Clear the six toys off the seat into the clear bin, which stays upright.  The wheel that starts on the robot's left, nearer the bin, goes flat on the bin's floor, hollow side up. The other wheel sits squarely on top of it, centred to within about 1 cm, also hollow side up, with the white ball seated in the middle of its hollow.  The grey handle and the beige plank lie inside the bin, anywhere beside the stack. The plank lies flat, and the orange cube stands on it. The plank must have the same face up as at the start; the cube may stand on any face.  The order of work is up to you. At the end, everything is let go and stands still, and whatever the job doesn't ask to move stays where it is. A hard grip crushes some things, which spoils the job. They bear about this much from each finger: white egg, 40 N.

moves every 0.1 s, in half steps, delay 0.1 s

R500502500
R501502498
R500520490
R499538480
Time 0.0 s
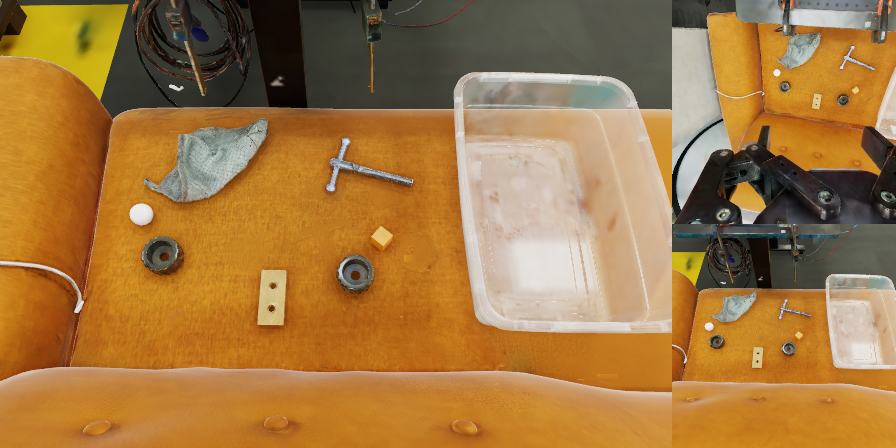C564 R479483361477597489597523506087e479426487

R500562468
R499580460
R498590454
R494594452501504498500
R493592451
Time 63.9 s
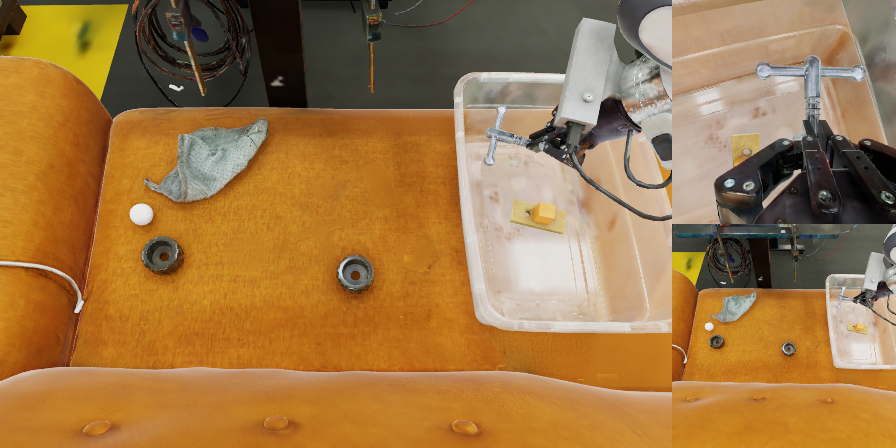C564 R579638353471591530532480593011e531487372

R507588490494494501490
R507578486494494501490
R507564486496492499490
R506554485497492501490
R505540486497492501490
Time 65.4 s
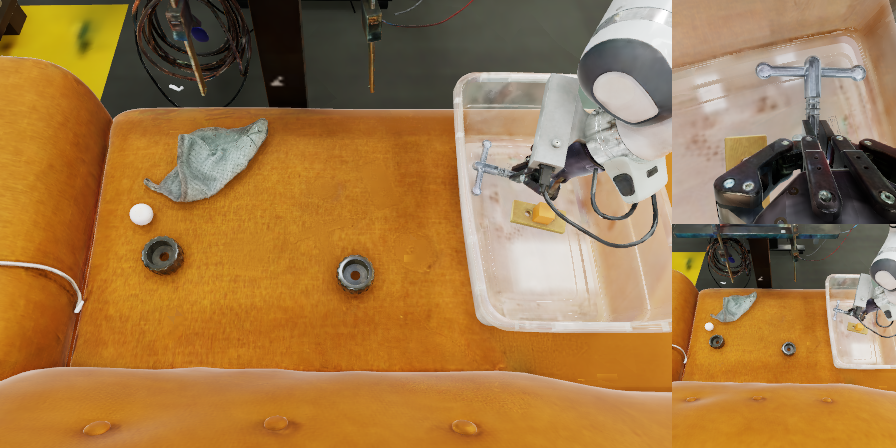C564 R580658352470592527530482594016e533508377

R498498499502502501517
R497484498500502500508
R498468499
R497428501
R496390502
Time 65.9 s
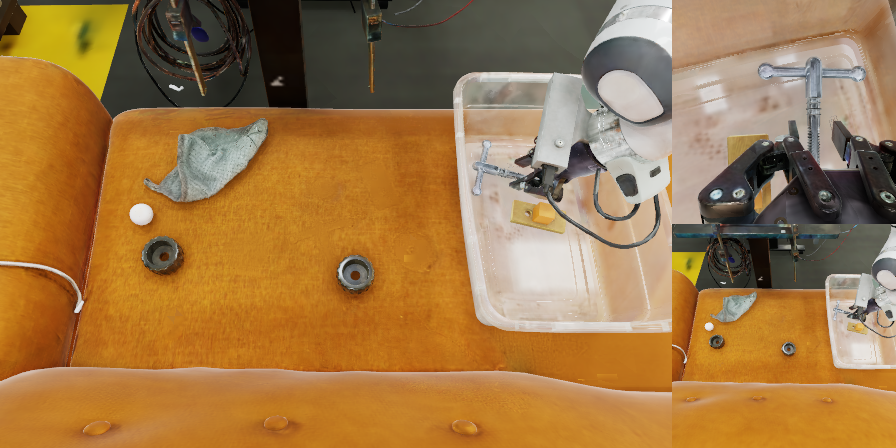C564 R580657351469591527530483594039e534506377

R473354493
R450334485
R446368494
R428376491499510497500
R419382490499516494500
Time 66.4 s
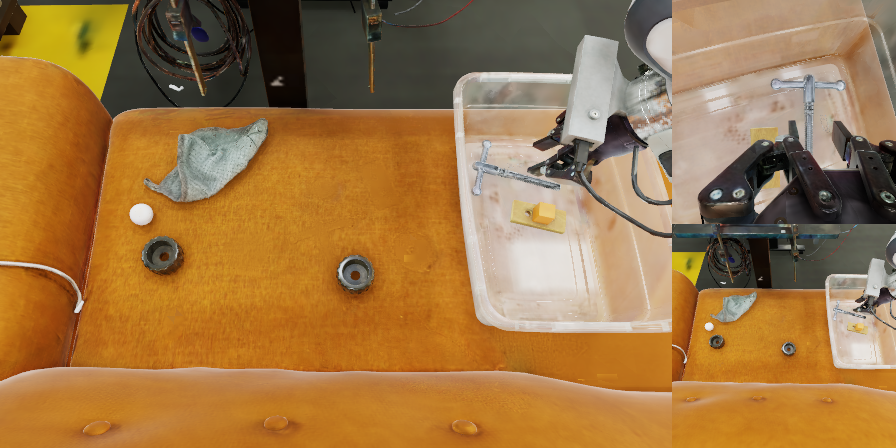C564 R578636346469591526530483594039e532487373

R414396487495524489500
R412404480492530487500
R408420478490532486500
R408436478489534488500
R413446481487536486500
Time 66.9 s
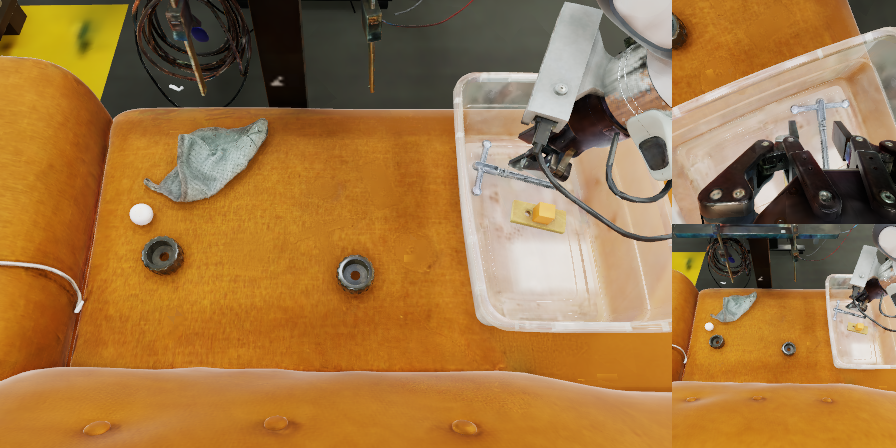C564 R564622338477593528542484589039e522468368

R417460479486538488500
R418468477485538487500e443432497
R419476476484540489506
R422484472484540489506
R425492472482540490516
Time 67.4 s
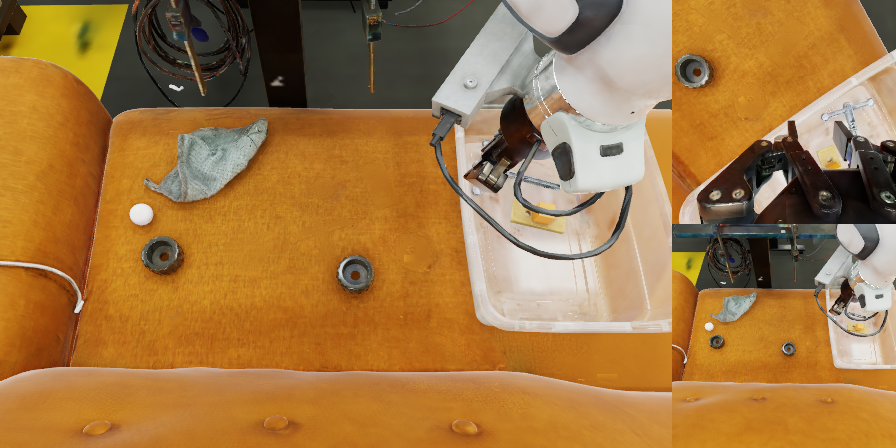C564 R548619329489596524559487579043e512460365

R426500470482540490512
R427508471482542490522
R432516472482542490513
R437528471481542492517
R442538472481540492508
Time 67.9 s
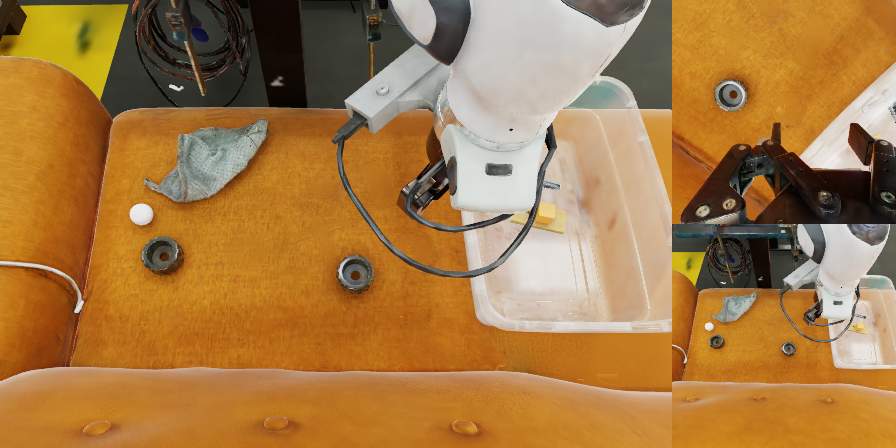C564 R532621321498599516576491565069e504459362

R448552473480540494518
R452560474480540494512
R455566474480540494510
R458568473482536495500
R465564470485534494500
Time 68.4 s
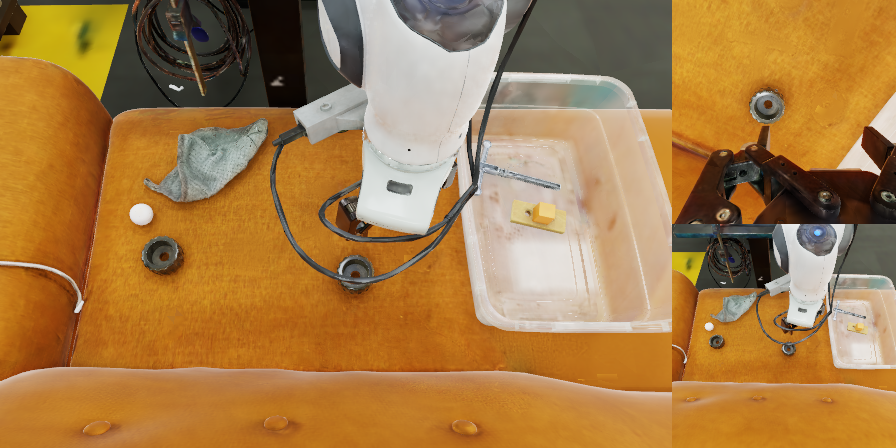C564 R519631315502600505588496547087e500466358

R478550475487526494500
R487542476489522495500
R493534478489520495500
R495530482489518495500
R499524487492516494500
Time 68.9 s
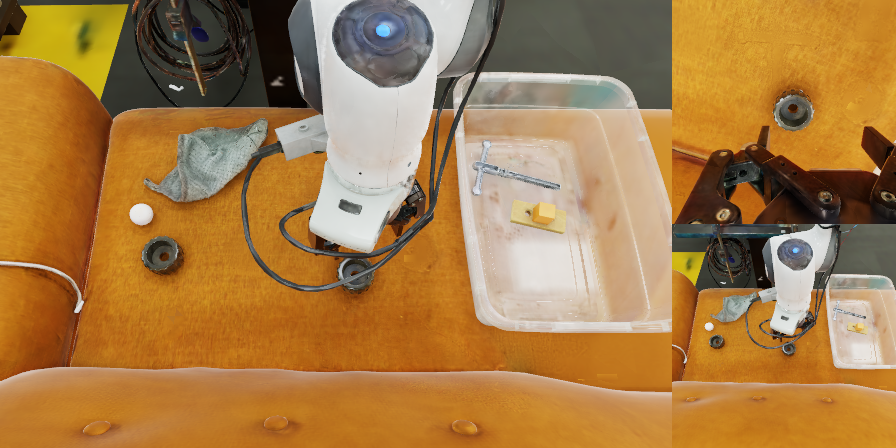C564 R512640310502600499593498535087e498475355

R500520490493514495500
R501518491493512495500
R501516491493512495500
R501516491493512495500
R505512493493510495500
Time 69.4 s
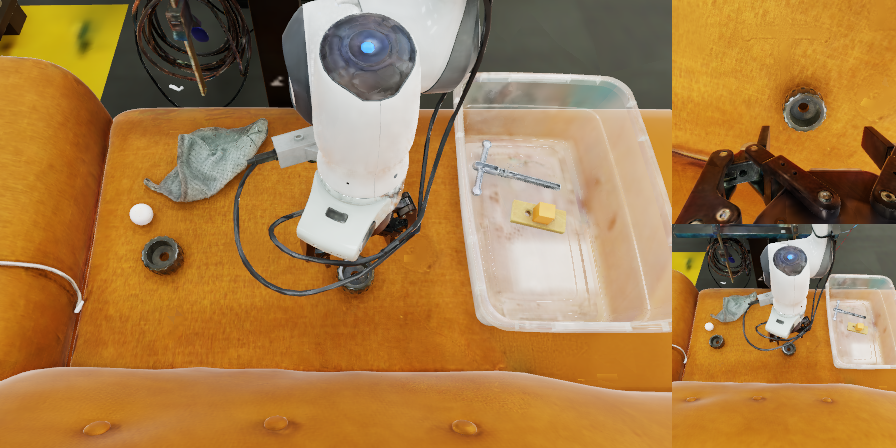C564 R510643308502600497595499531087e497478355

R503512495493510495500
R505512496493510495500
R507510497496508495500
R508506498496508495500
R510504500496506495500
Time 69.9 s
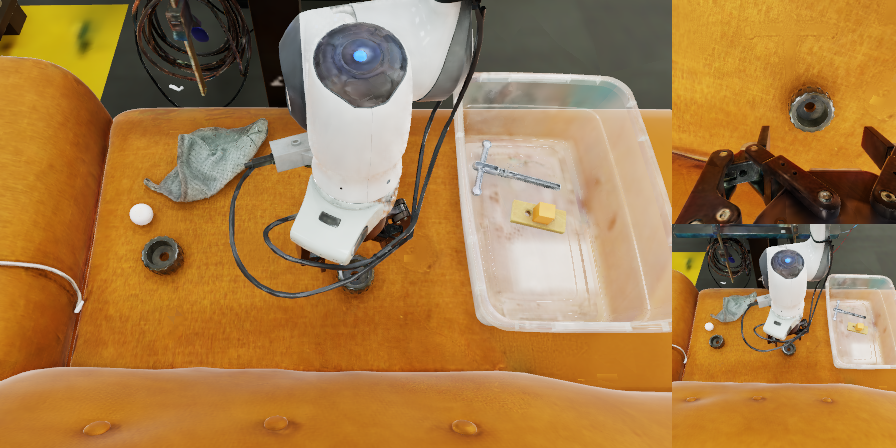C564 R508645307502600495596500529087e497481355

R512502501496506495500
R512502504496506495500
R512500504496506495500
R512500504498506496500
R511500505
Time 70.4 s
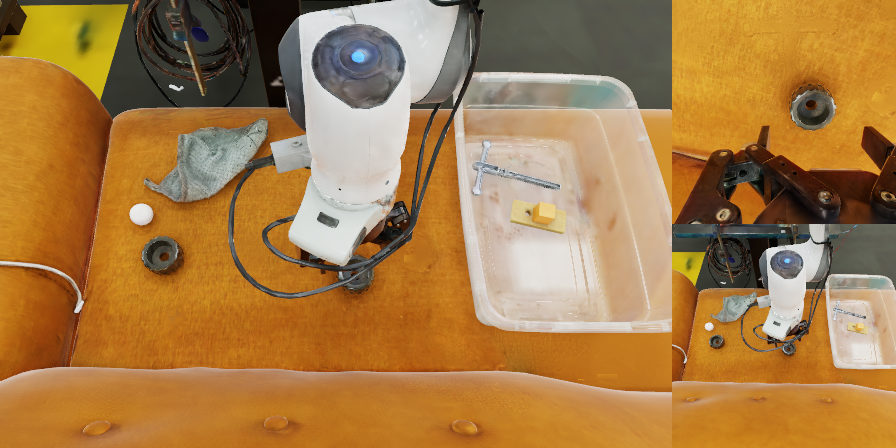C564 R509645307502600494596500527087e497481354

R508498506
R504498505
R499498504
R498498503
R498498503
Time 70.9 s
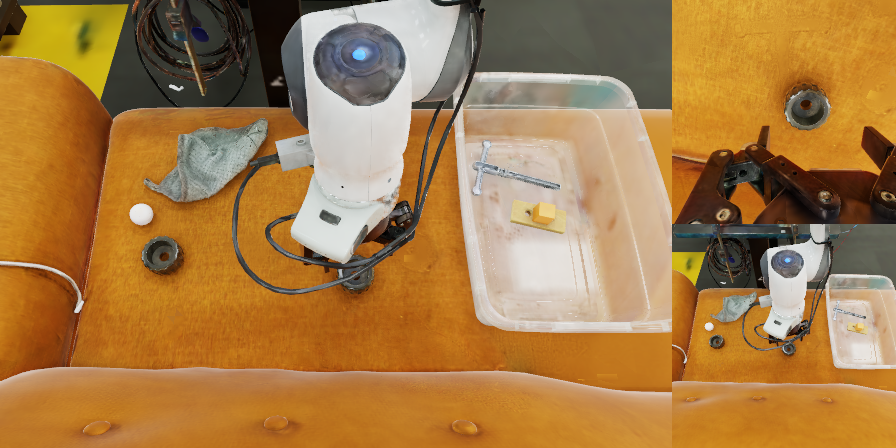C564 R510646307503600493597498525087e497482354

R499496502
hold
hold
hold
hold
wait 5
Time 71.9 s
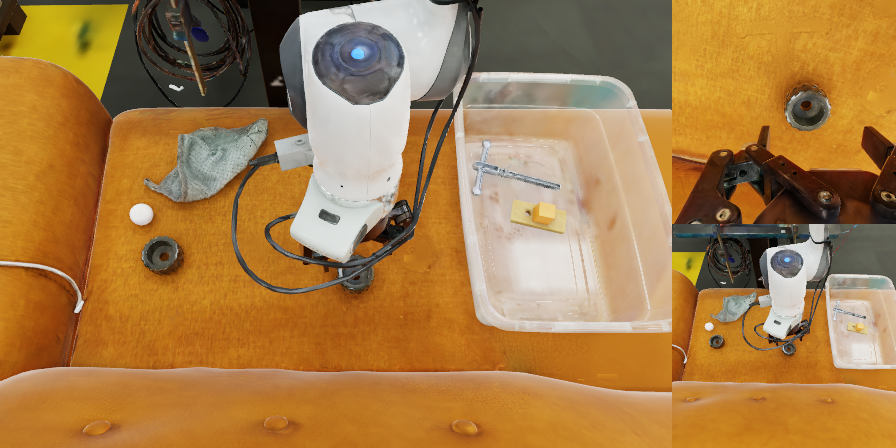C564 R510645307503600493597498526087e496481354

hold
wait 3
R501514503
R500524507
R501548506
R503572502
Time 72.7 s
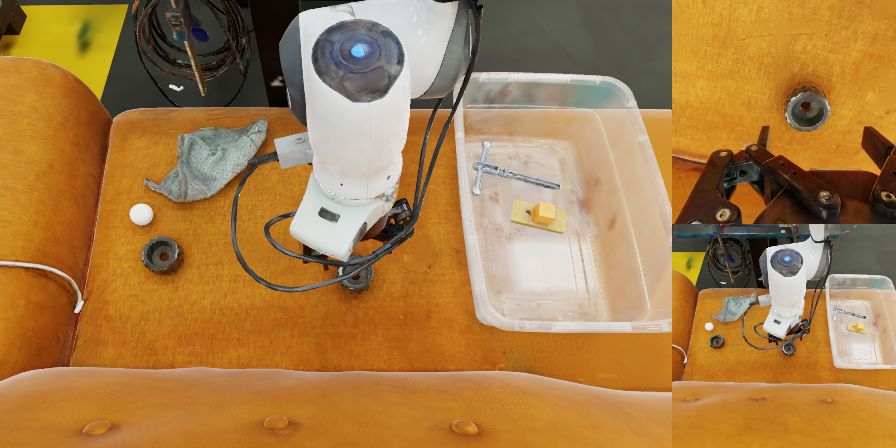C564 R510645308503600494597498526087e496482354

R505586496
R506592487
R507584483
R509576480
R508560481
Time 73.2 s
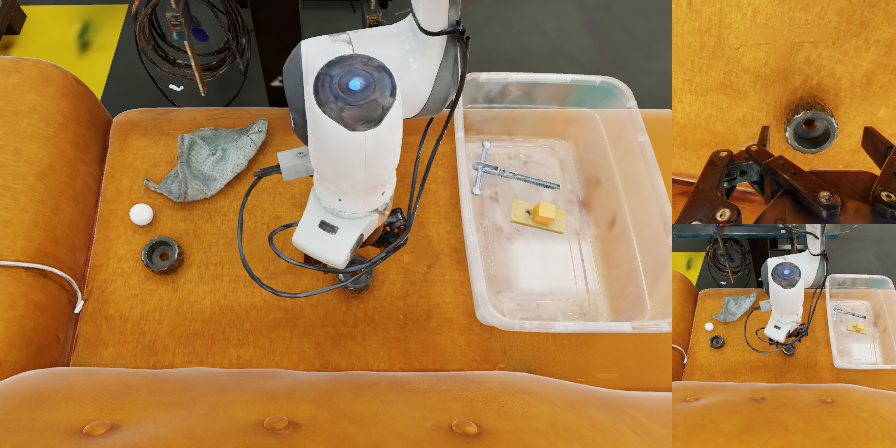C564 R509655309503600495597498526087e496490354

R508550481
R507538486498498499495
R505530489498498499495
R506526492498498499491
R505522493500500500495
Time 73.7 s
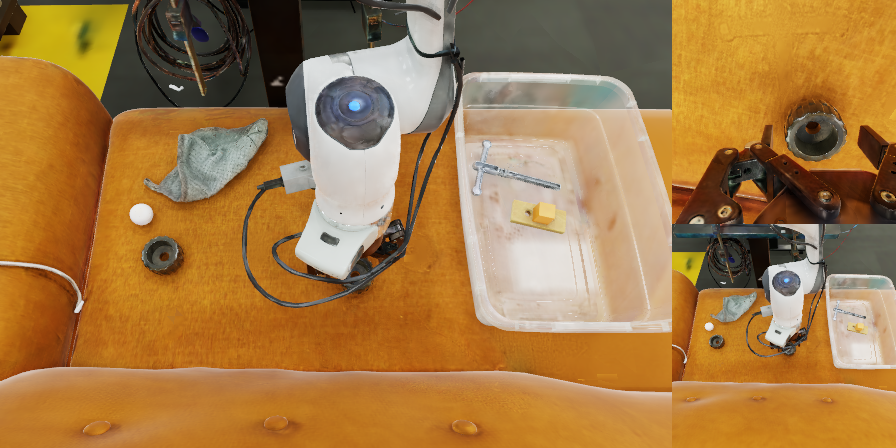C564 R510660308503600494597498526082e496496354

R505522493500500500491
R503522495500500500495
R504520498500500500491
R503516499500500500495
R503510499500500500476
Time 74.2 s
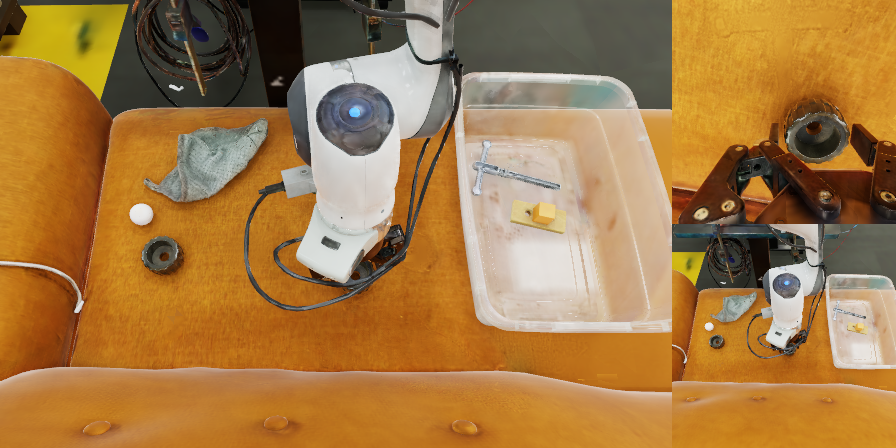C564 R510662307504600493597498526069e496498355

R501504498500500500480
R500500500500500500482
R499494502502500501485
R499490502502500501485
R498488503502500501485
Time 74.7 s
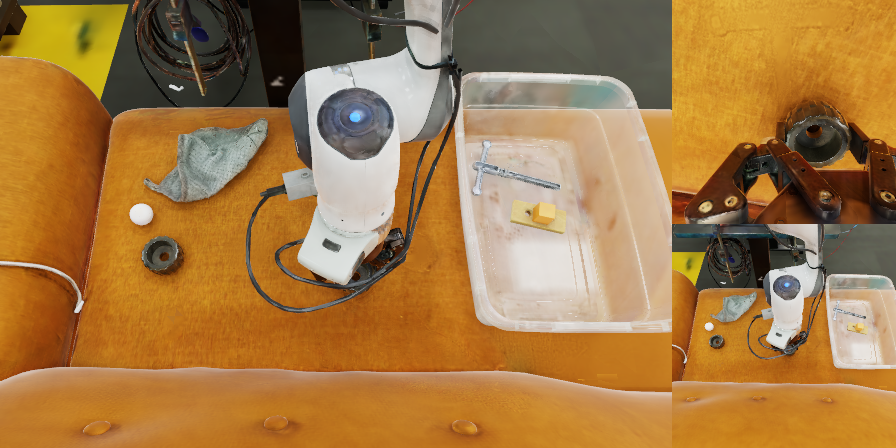C564 R510663307504600493597498526061e496499355

R498464506
R496440509
R512398511502508501490
R527362514502518501490
R549334517502528501490
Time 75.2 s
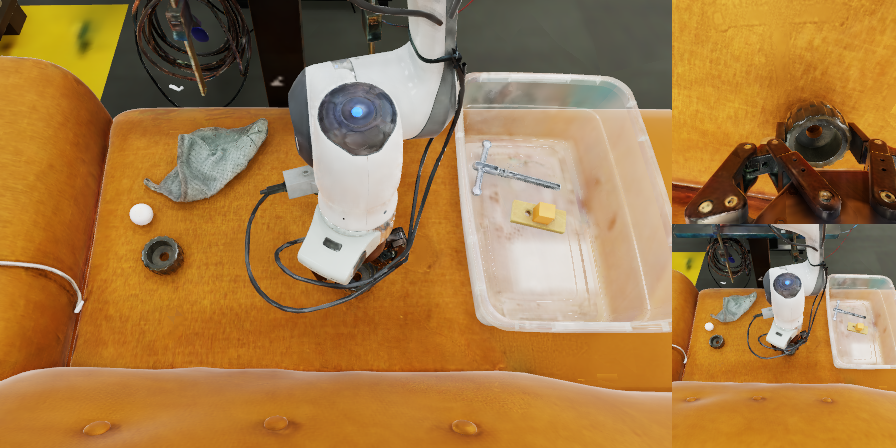C564 R511659306504600493597498524061e497495355

R540362523503522502490
R545356529504524505490
R546354532505530506490
R553344529504538508490
R565344526504540508490
